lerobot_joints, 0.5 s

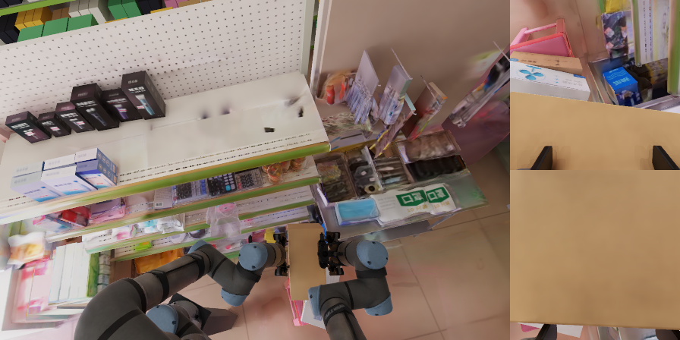R joints -56 -102 -130 -24 104 -82, 441 -83 -251, 5 34 -94, 89 42 19, 88. L joints -101 -95 -145 -10 80 -126, 380 44 -252, 31 -24 -92, 89 42 19, 88. Camera 190 -21 868, 37 26 -89, 43 -90 -9
{"right_j1.pos": -56.2, "right_j2.pos": -102.4, "right_j3.pos": -130.1, "right_j4.pos": -24.0, "right_j5.pos": 104.5, "right_j6.pos": -81.5, "right_grip.pos": 100, "left_j1.pos": -100.9, "left_j2.pos": -94.8, "left_j3.pos": -144.6, "left_j4.pos": -9.7, "left_j5.pos": 79.9, "left_j6.pos": -126.4, "left_grip.pos": 100}

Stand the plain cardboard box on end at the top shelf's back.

{"right_j1.pos": -54.1, "right_j2.pos": -98.4, "right_j3.pos": -128.4, "right_j4.pos": -26.1, "right_j5.pos": 104.4, "right_j6.pos": -81.5, "right_grip.pos": 100, "left_j1.pos": -99.5, "left_j2.pos": -86.9, "left_j3.pos": -144.9, "left_j4.pos": -14.0, "left_j5.pos": 81.5, "left_j6.pos": -125.7, "left_grip.pos": 100}
